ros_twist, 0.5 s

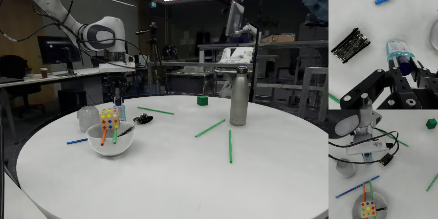R 609 155 107, 0 0 -100, -75 66 0, 23. Camera 54 -564 326, 74 61 -28, 63 -78 -2

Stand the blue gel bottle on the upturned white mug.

twist: {linear: {x: 0.000, y: 0.001, z: 0.081}, angular: {x: 0.00, y: 0.00, z: 0.00}}
gripper: {position: 0.000}
